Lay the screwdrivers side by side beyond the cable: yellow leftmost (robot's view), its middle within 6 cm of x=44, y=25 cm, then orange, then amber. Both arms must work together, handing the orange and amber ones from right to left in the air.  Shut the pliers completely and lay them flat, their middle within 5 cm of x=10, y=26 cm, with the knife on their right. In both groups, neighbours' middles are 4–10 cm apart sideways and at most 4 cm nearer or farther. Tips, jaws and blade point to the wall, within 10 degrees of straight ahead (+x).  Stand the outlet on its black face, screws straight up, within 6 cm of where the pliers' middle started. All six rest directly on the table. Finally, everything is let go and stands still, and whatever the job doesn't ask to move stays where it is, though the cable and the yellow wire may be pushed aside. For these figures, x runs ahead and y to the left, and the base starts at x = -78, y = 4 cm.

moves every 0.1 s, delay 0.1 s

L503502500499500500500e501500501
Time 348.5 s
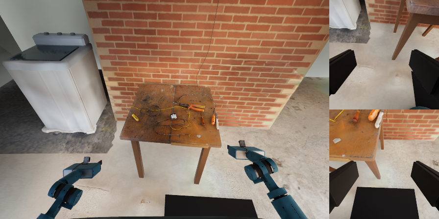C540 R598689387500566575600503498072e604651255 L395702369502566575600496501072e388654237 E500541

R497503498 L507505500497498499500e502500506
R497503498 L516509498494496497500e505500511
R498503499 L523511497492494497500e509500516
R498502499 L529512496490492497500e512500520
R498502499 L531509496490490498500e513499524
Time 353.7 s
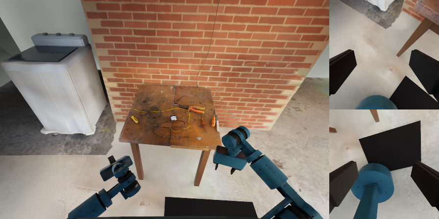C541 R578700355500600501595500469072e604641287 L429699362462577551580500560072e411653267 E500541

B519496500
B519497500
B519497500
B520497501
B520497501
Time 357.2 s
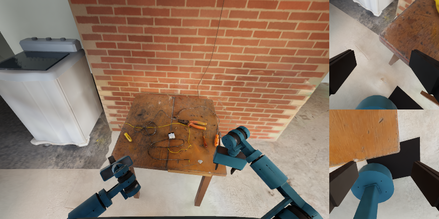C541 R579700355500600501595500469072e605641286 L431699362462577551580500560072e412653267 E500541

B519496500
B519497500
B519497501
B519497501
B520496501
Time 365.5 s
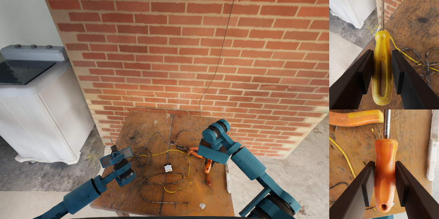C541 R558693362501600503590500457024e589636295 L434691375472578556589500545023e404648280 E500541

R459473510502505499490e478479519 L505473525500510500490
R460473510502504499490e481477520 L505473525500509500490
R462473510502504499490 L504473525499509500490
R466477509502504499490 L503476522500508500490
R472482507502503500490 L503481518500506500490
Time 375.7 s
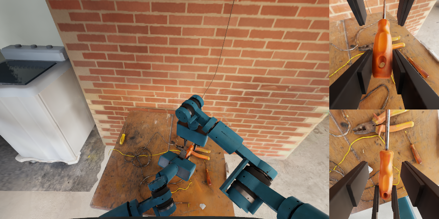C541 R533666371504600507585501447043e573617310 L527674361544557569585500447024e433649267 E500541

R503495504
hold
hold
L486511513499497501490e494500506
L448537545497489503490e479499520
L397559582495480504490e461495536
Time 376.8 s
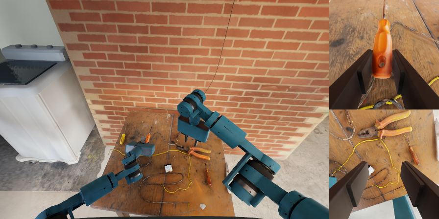C541 R534663373504600508585501447043e575614313 L463702404509565576599500488024e413645285 E500541

L461501518500493500490e490494509
L493499503
hold
hold
hold
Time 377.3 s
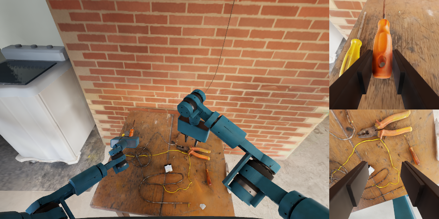C541 R534663373504600508585501447043e577614312 L444703413501564577600500499024e406642290 E500541

hold
R506507501500497500500e508503500
R520525501501488500500e530513497
R536549494501478500500e555523492
R548569477498472499500e572527485
R552576459494471499500e573524479
R547569450492475499500e564518477
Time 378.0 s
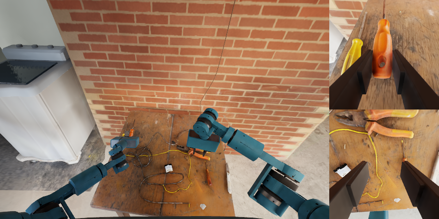C541 R548685367500600508598501481043e597622309 L444703413501564577600500499024e406642290 E500541

R531544462494485500500e540510484
R516518483497495500500e517504492
R504504496
hold
hold
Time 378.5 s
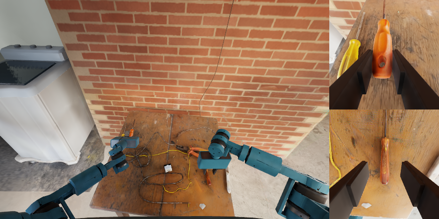C541 R559702353500600500600500500043e614627302 L445703413501564577600500499024e406642290 E500541

hold
R500504500 L501503500
R500508500500501500500 L501505500
R500511499500502500491 L500508500
R500513499500502500491 L500509501
R500509499 L500506500
R500508499 L500505500
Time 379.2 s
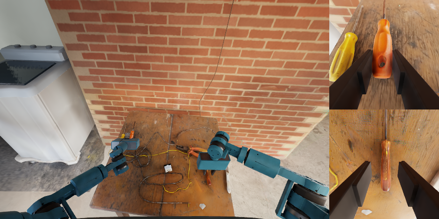C541 R559706354499600501600501498035e613628301 L445707413501565576600500499024e407642290 E500541

R500511500 L500508500e497497505
R500512500 L500509500e497496506
R500511499 L499507501
R500508499 L499505501
R500505500 L500503501
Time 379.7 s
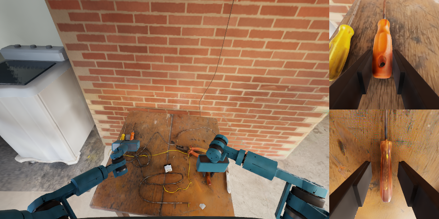C541 R559711354499600501600501498035e612629300 L445710413501565576600500499024e407641292 E500541

R500502500500500500465 L500501500500500500521
R500501500500500500465 L500500500500500500521
R500501500500500500478 L500500500500500500515
R500500500500500500486
R500500500500500500486
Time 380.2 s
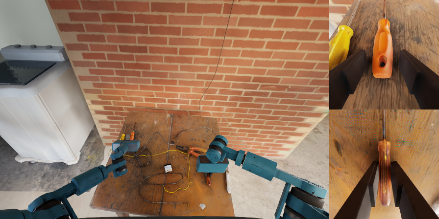C541 R559712354499600501600501498015e611629300 L445711413501564576600500499043e407641292 E500541

R500500500500500500486
hold
R499489500 L500489499
R498477501500501500490 L501477497
R487471507501506499490 L508471487500502499500
R476468512502510499490 L512470477500504500500e479509487
R466470515502512500490 L517470469501505499500e479510484
R461471517503514500490 L519473463500506500500
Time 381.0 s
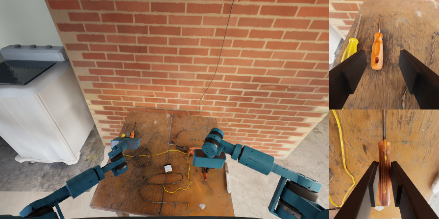C541 R552700356501600502599499487015e606626304 L449697406504564577600499495043e401644288 E500541

R460472517503515500490 L519475462500507500505
R459471518503515499490 L519474461500507500505
R460471518503515499490 L519475462500506500500
R459471518503515500490 L520474461500506499500
R465475515502512500490 L516479467500506500500e506510479
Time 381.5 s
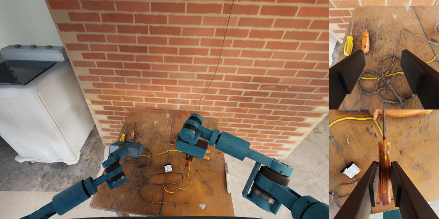C541 R531686366503600506591500458015e586617312 L459682386513564576599499484048e395649279 E500541

R471479512502510500490 L514482472500505500500e511510479
R485489506501505500490 L507492485
R495496502 L502498496
hold
hold
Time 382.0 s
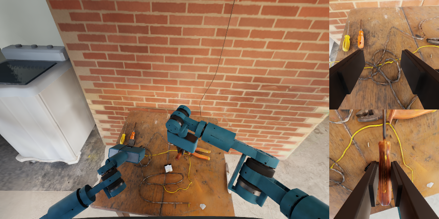C541 R522679370505600508585500447015e574610314 L463676377517564575598499479048e399652271 E500541

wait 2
L532508485500507500500e517506487
L599518450503520499500e552514459
L646513421506529497500e577514437
L589504448503517497500e548506460
L550496469501508497500e528500477
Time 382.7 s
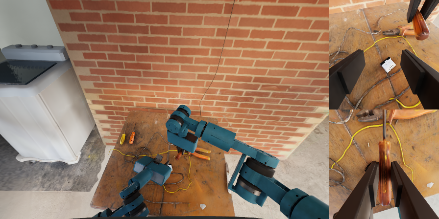C541 R522679370504600508585500447015e574610314 L502680357539559571588500452048e416656257 E500541

L528496484502505499500e516499488
L511499493
hold
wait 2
L506499511e503497514
L517497533e509489539
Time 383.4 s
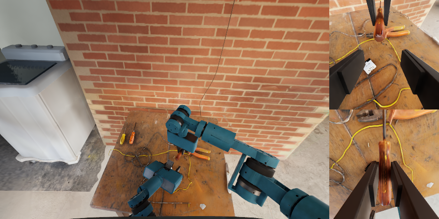C541 R522679370504600508585500447015e574610314 L512679352544558569585499447048e423655253 E500541

L518494539e510486544
L508494520e505492521
L502498505
hold
hold
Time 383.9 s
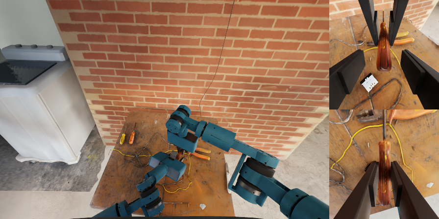C541 R522679370504600508585500447015e574610314 L517678362543557570585500447048e425652265 E500541

hold
L500500500500500500460
L500500500500500500460
L500500500500500500465
L500500500500500500480
L500500500500500500483
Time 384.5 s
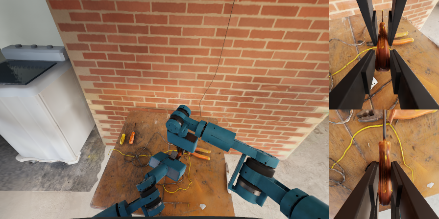C541 R522679370504600508585501447015e574610314 L517678362543557569585500447018e425652265 E500541

L500500500500500500483
L500500500500500500483
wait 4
R500500499500500500520
R500500500500500500520
R500500500500500500513
hold
hold
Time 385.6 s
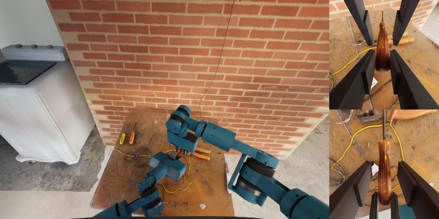C541 R522679370504600508585501448034e574610314 L517678362543557569585500447018e425652265 E500541

hold
R502488504500500500506
R505477509500500500506
R506472511501500500508
R506473510501500500506
R503484506
R501495503
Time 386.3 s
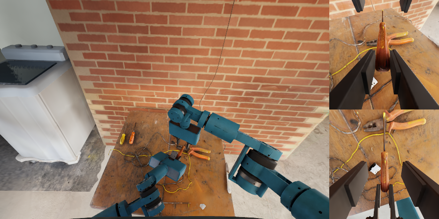C541 R524667374504600509585501447045e575605318 L517678362543557569585500447018e425652265 E500541

hold
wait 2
L498504503e498499503
L491512513498497501490e496497512
L481523527497493502490e493493523
L470529540497489502490e490489532
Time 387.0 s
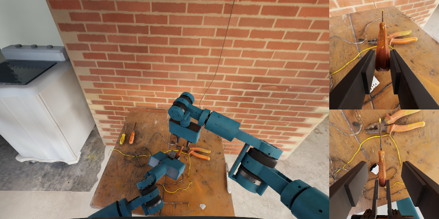C541 R524666375504600509585501448045e575604318 L515682366541559570587499450018e424651269 E500541

L457533551497486503490e487485539
L446531559497484503490e487481542
L435525563498482502490e486478542
L427517565499480502490e486476541
L426510560500481501490e487475538
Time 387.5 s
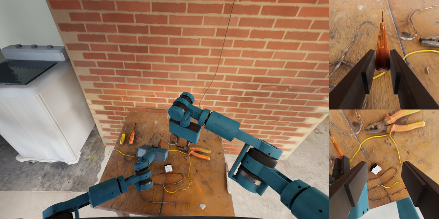C541 R524666375504600509585501448045e575604318 L487699394517565574598500478018e417642288 E500541

L432502551501483500490e488477531
L446499537501487500490e492482523
L467497523501492500490e496488514
L487498509500497500490e499495506
L498499502
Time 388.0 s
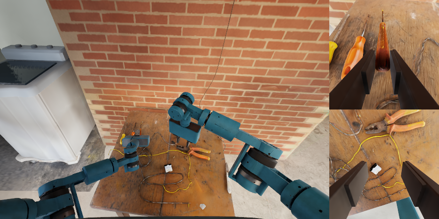C541 R524666375504600509585501448045e576604318 L459701414498564576600500502018e412634301 E500541

hold
hold
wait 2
R507507498499499500500e506505499
R526524492497495502500e526521494
R552543484495491503500e552540485
